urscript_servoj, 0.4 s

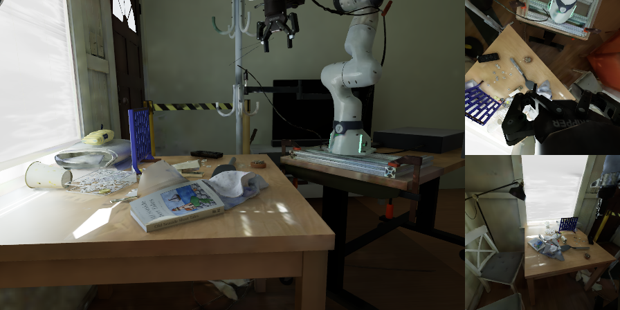R joints 0 -24 -3 -123 -1 95 -15, 406 -22 438, -9 2 -100, -23 97 4, 88. Camera 1162 720 278, -59 -79 -19, -80 60 -1
servoj([0.0028, -0.4114, -0.0480, -2.1415, -0.0123, 1.6498, -0.2563])
rq_move(1)

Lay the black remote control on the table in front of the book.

servoj([-0.0582, -0.3919, -0.0986, -2.1759, -0.0352, 1.7093, -0.2275])
